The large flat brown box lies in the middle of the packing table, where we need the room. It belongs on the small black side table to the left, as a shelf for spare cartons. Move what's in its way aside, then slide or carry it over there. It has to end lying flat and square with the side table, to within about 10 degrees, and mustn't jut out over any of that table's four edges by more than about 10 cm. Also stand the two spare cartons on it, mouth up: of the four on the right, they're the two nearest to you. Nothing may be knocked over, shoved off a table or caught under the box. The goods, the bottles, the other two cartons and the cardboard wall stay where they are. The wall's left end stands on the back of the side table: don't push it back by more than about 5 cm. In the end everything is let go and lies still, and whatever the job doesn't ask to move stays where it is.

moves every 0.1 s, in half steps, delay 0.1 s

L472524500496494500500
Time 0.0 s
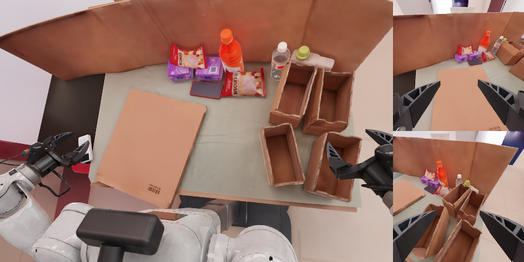C569 R553656275475558577595500531089e538624154 L348654289537558572590498456090e355656181

L446548498492486501500
L419574496486478501500
L406586497484476501500e486468479
L399592496482474501500e481466483
L401598492478474502500
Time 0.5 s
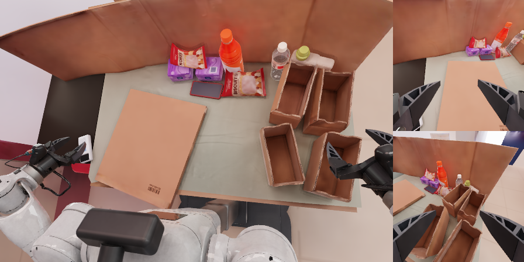C569 R553656275475558577595500531089e538624154 L330669289524565572596496471090e354654180

L401594496482476501500
L402590498484476503500
L400588500484474503500
L402588500484474501500
L400588500484474501500
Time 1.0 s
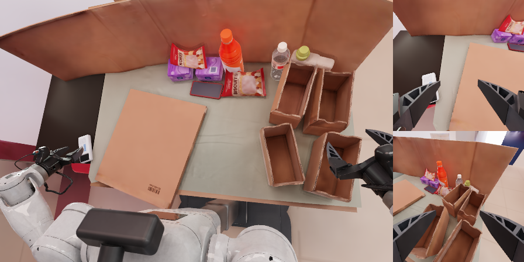C569 R553656275475558577595500531089e538624154 L303694287506577564600496496090e349653185

L400586502484474501500
L402584504486476503500
L402584504486476503500
L418570504488480501500
L434552507490484501500
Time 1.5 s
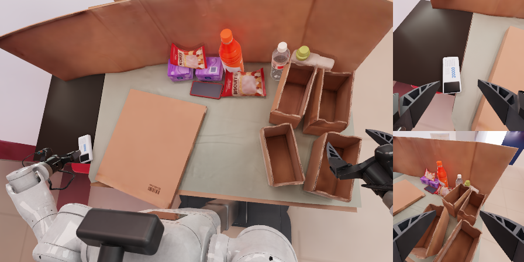C569 R553656275475558577595500531089e538624154 L278717286491585552598499519090e343654198

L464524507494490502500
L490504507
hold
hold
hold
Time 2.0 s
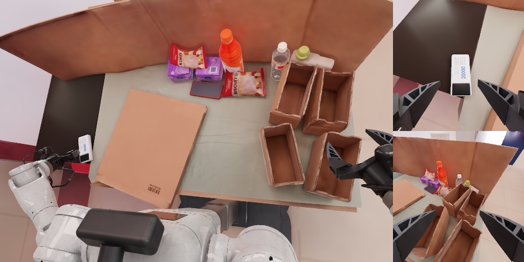C569 R553656275475558577595500531089e538624154 L272721287487587548597501525090e340654204

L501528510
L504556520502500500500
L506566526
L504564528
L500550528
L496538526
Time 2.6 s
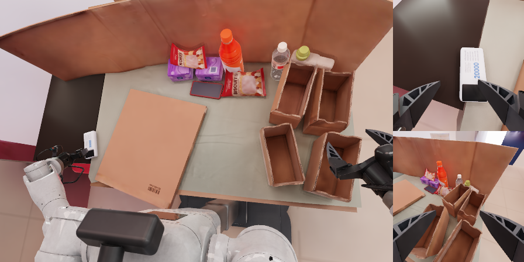C569 R553656275475558577595500531089e538624154 L272735291487587548597501524090e341657213

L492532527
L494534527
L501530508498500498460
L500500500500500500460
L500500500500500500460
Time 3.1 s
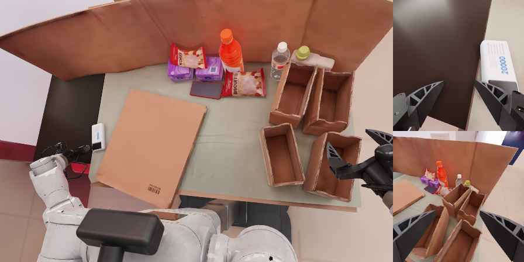C569 R553656275475558577595500531089e538624154 L271740296488586550597500524067e341657221

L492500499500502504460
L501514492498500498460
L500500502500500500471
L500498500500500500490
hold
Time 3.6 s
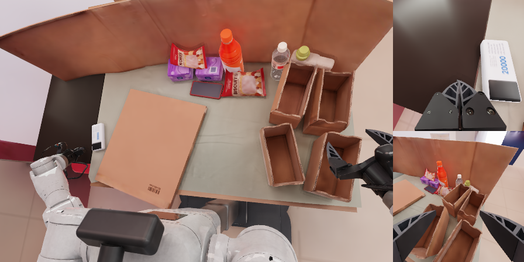C569 R553656275475558577595500531089e538624154 L271740296487586550597501524000e341657221

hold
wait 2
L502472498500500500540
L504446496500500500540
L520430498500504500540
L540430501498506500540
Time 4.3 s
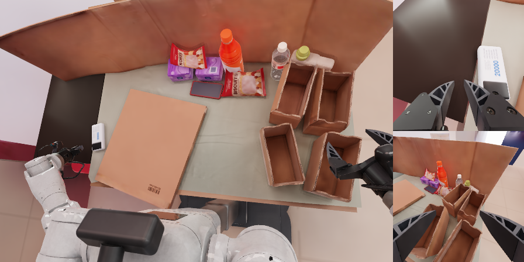C569 R553656275475558577595500531089e538624154 L272732296488586550597500524037e341657216

L569448513498510500540
L590470521498514500531
L584484520500512498515
L565488515500510500505
L535496505
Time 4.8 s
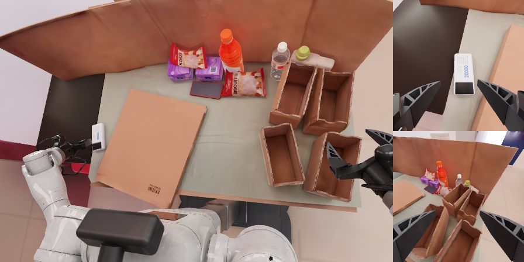C569 R553656275475558577595500531089e538624154 L289722301493586550599500515089e344659207

L510500501
hold
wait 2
L497526508
L495552518498498500500
L498560524
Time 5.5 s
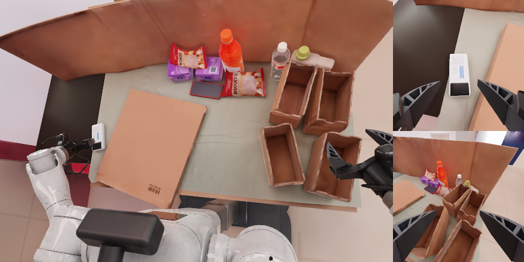C569 R553656275475558577595500531089e538624154 L291725302493587549599501514089e345660207

L498558528
L498546524
L500532520
L498524520
L497524518
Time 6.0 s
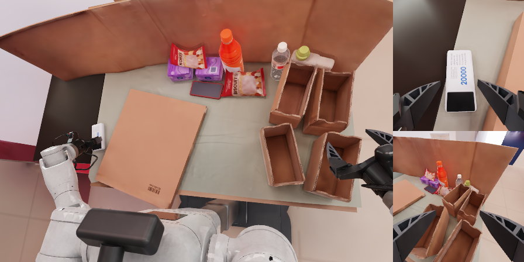C569 R553656275475558577595500531089e538624154 L291737307493587549599500514089e346662216

L497522518
L497522518
L499512512500498500460
L498500506500498500460
L498498504500500500460
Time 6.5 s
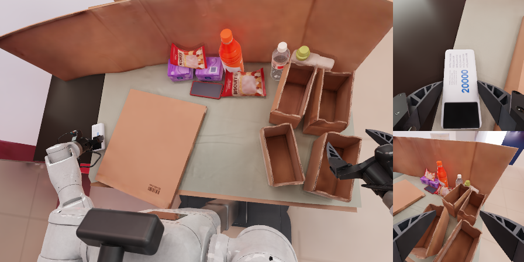C569 R553656275475558577595500531089e538624154 L290742310493587549599500515071e346662221

L500498504500500500460
L500498502500500500460
L500498502500500500460
L500464502
L500432502
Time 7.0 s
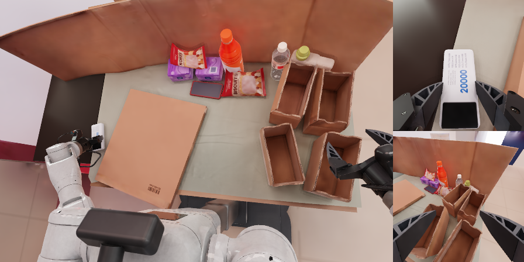C569 R553656275475558577595500531089e538624154 L291741310493588548599500515066e346662221

L494414506
L494414504
L496448502
L496480502
hold
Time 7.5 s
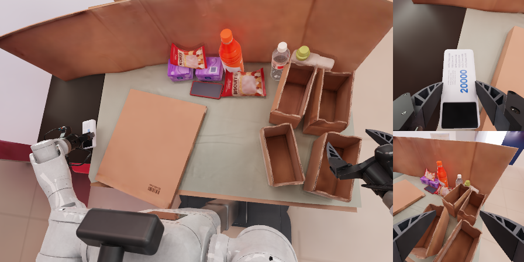C569 R553656275475558577595500531089e538624154 L290726310493587548599500515066e343660216

hold
L500496502
L500496502
L500496502
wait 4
L531496512500510500490
L562492523500518500490
L597490533500526500490
L615490537500532500490
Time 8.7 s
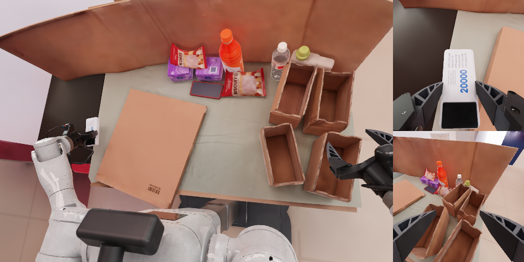C569 R553656275475558577595500531089e538624154 L299724314497587549600500506066e344660215

L626490540498534500490
L623490539498534500490
L624486542500534500490
L622484543500534502490
L624484540502534502490
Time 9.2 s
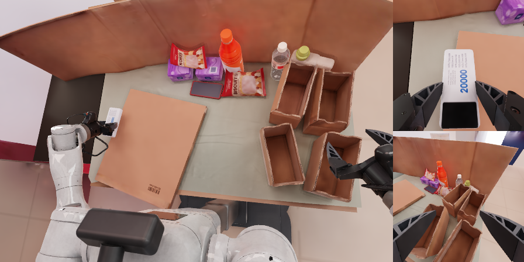C569 R553656275475558577595500531089e538624154 L330722323512588547597500476066e344661217

L625484536502532500490
L627488528500530500490
L628488526500530500490
L630490520502530500490
L632492518502530500490
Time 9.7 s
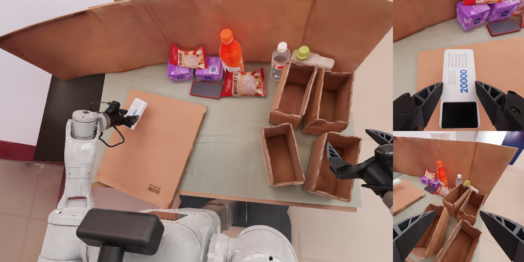C569 R553656275475558577595500531089e538624154 L362719330524588542587500450066e346662224

L635496509500528500490
L635496508502526500490
L637496503502526498490
L636498497502526498490
L636498495502524498490
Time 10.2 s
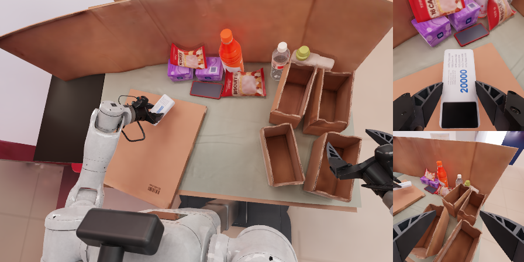C569 R553656275475558577595500531089e538624154 L395719331533588535572500431066e352665232

L636500491502524498490
L636500489502524498490
L635500487502522498490
L635502485502522498490e588536525
L639504483500522498490e588530525
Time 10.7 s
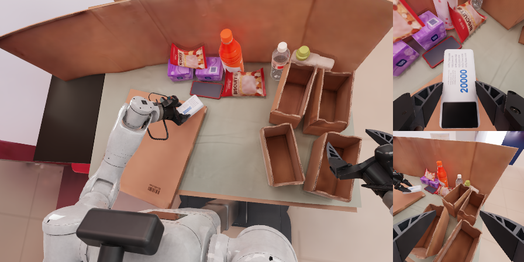C569 R553656275475558577595500531089e538624154 L428721328539588528557501418066e364670241

L645502483500522496490
L641500483502522498490
L629510486502520498490
L621518487502520498490
L580544494500514500490
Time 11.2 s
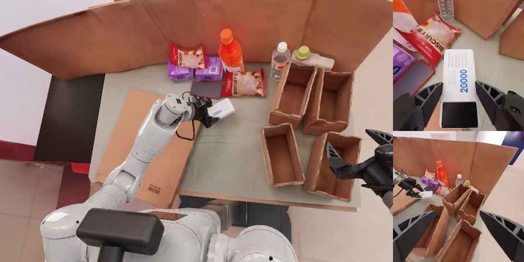C569 R553656275475558577595500531089e538624154 L458723323545587521542500409066e381674247

L546564496500508500490e561512485
L516572499e548514474
L515566489
L508546495
L504530498
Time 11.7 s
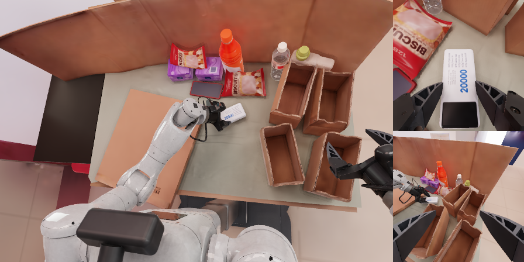C569 R553656275475558577595500531089e538624154 L468739323546587518536501407066e393676246

L506512500500500498524
L506504498500500500524
L506500500500500500520
L504502498
hold
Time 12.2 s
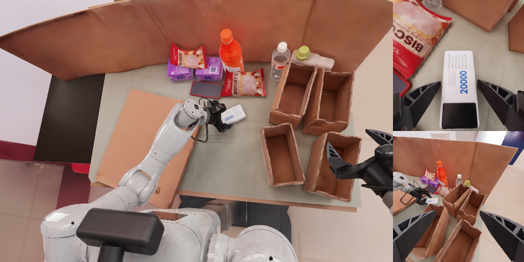C569 R553656275475558577595500531089e538624154 L469741323546587518536500407088e394677245

hold
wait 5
L486468495
L471438488
L447410488
L430400483
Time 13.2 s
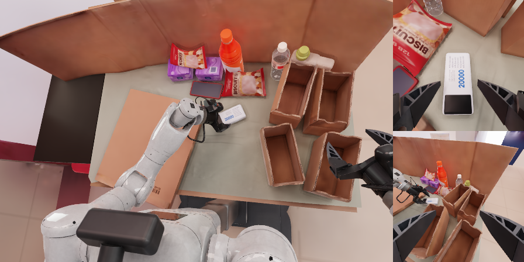C569 R553656275475558577595500531089e538624154 L466732321547587517536499407089e389676245

L407410493502504502500e421486496
L390426501500506502500e418478498
L376440506498504502500
L370446508498506502500
L368448510498506502500
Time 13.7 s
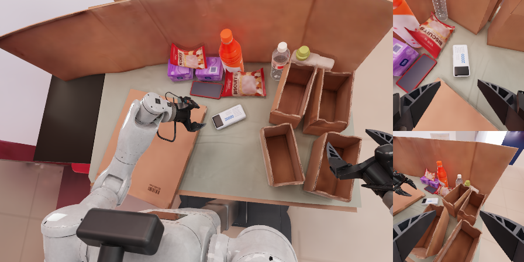C569 R553656275475558577595500531089e538624154 L441713318547587513531497405089e369671244

L368450510498506502500
L370448510498506502500e406434499
L370448510498504502500e406424499
R489518511486506497467 L363450513498504506500
R478536522469512494467 L366450508496506504500
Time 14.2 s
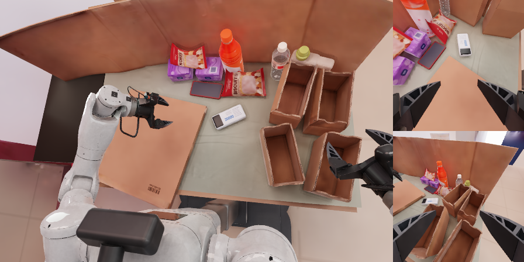C569 R553657275476560577596501529083e540624155 L410700320548587508525495403089e347657244

R456548533457512491480 L370448508498506502500
R451554540451514488500 L368446508498504502500
R442560533449510488500e605402616 L366446506496504504500e439390495
R439572517443510488500e600372647 L364446509496504504500
R433586493435506487500e584384672 L362444511498504504500
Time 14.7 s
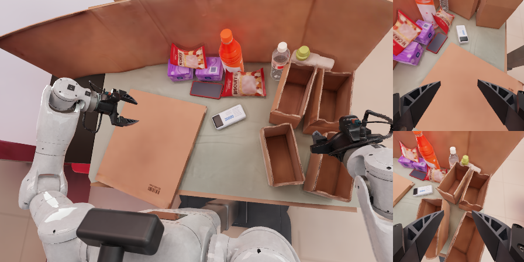C569 R545669283491585552599502513057e557615172 L379688320548588501518491402089e333636243

R424596476429502488500e567426693 L366440510498504504500
R425590470435498493500e548470677 L367436512498502504500
R431576469446496496500e530512650 L359428515500504504500e504362532
R454548480466498499500e515520591 L359428513e515360539
R475524490484498501500e505516544 L347422514502502504500e532350552
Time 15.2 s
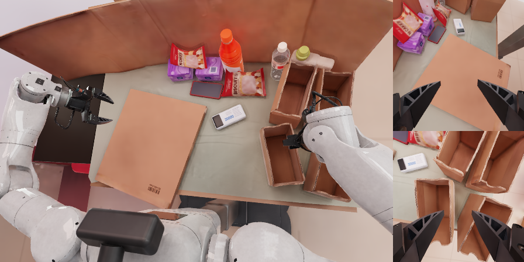C569 R533685278500599511599499511057e568601203 L357681320548588493511487402089e329614247

R492506501 L363428513504498506500e529374540
L375432514507494510500e522396524
L395436512509492511500e515424509
L433454509509494509500e508456501
L481478508
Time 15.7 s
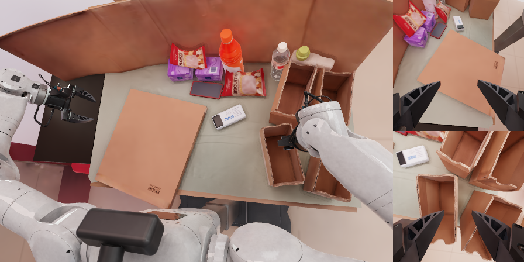C569 R531687277499600507599500511057e569603208 L340673322546588494511487401089e333599252

L502494502
hold
hold
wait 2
R494530498
R488558495
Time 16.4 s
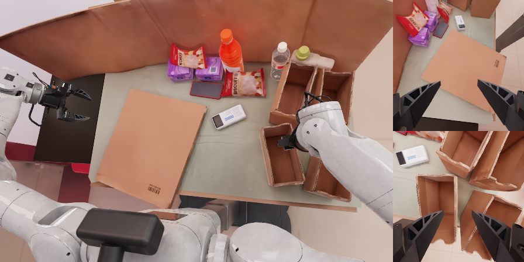C569 R531687277499600507599500511057e569603208 L339671322546589495511489401089e333597252

R485578489
R493584492
R498580494498502502484
R498572496498502502484
R498558496498500502491
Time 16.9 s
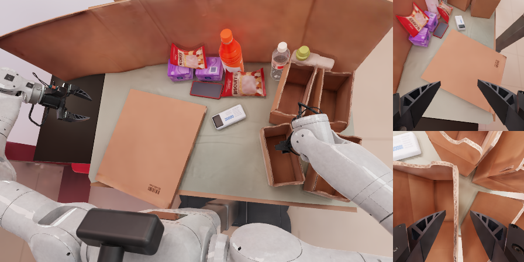C569 R531706277500600508599499511046e569612212 L339671322546589495511489401089e333597252

R498548496
R500526498498502500460
R498510498498502500460
R496502500500500500474
R498500500500500500494
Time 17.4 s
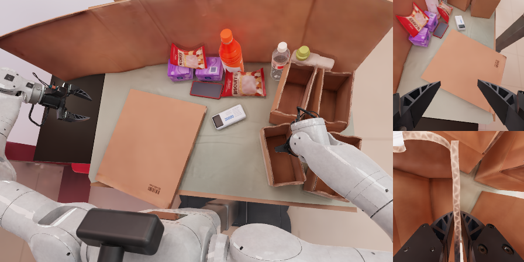C569 R531714277499600507599500511006e569617213 L339671322546589495511489401089e333597252

hold
hold
hold
R496470500
R494440498
R498426502
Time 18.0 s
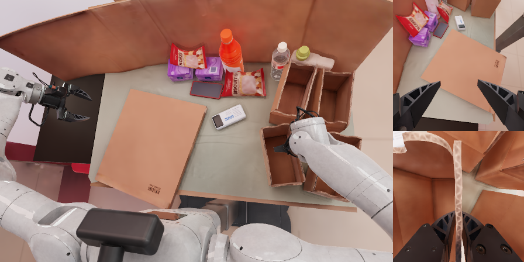C569 R530711276499600506599501510005e569616213 L339671322546589495511489401089e333597252

R498428500
R500456502
R502484504
hold
hold
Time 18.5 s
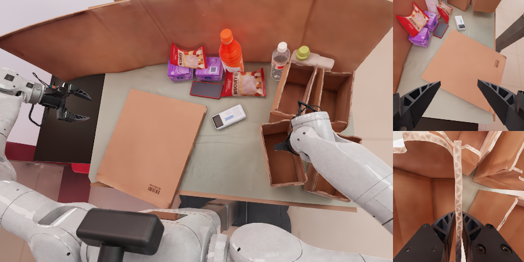C569 R529700276499600506599500511005e569612212 L339671322546589495511489401089e333597252

R466498501502504500497
R430498503502510500497
R384500505500514504497
R364500509502518504497
R350500504502514506497
R349500498500512506497e460528632
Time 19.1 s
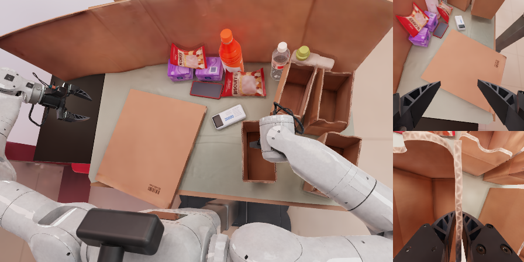C569 R508700277502600508600499496005e565630223 L339671322546589495511489401089e333597252

R359500493500510502497e452486652
R361500491500510498497e430476660
R363500487500506498497
R367502486500506498497
R366500484500506500497e379480620
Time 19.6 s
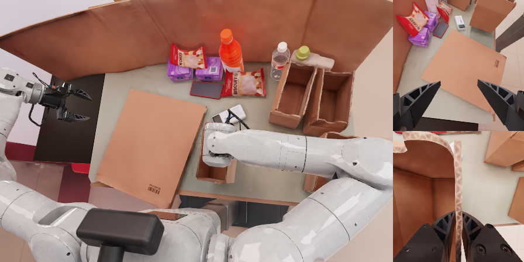C569 R472699275501600508599501483005e548631257 L339671322546589495511489401089e333597252

R366500484500504498497e368478603
R366500484500504498497
R364500483500506500497
R364500481500506500497e355484545
R364498483502506500497e354476531
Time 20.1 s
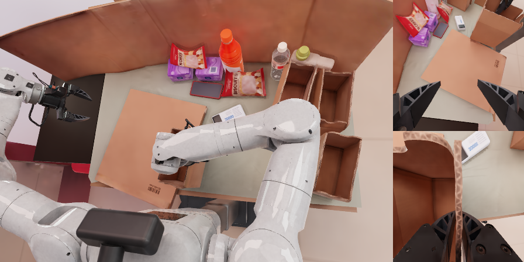C569 R438699270502600506597500476005e515629278 L339671322546589495511489401089e333597252

R365498487504506500497
R366500482502508500497
R366500478500508500497
R364498479498508500497e365492470
R380510483498508500497e385496463
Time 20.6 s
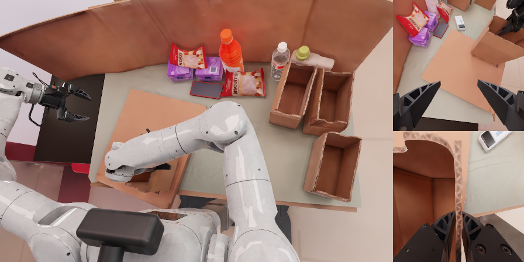C569 R404699266503600507595500469005e481628279 L339671322546589495511489401089e333597252

R401520492502506500497
R445532494
R480536496
R498524500500500500531
R498508500500500500531
